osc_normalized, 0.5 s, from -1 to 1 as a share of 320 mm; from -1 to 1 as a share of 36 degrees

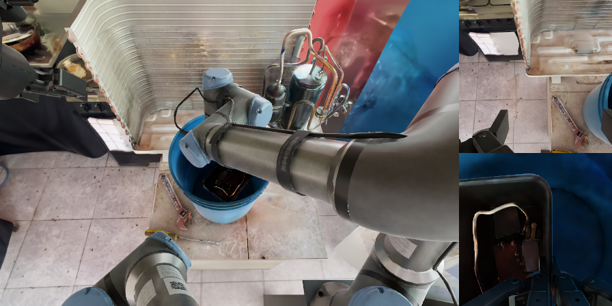R 413 42 178, -29 0 -96, 60 78 -18, 5. L 373 336 536, 47 -1 -88, 1 -100 2, 88. Camera 46 20 875, 51 -2 -86, 0 -100 2

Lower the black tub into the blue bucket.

[0.000, 0.000, -0.057, 0.000, 0.000, 0.000, 1.00, 0.000, 0.000, 0.000, 0.000, 0.000, 0.000, -1.00]
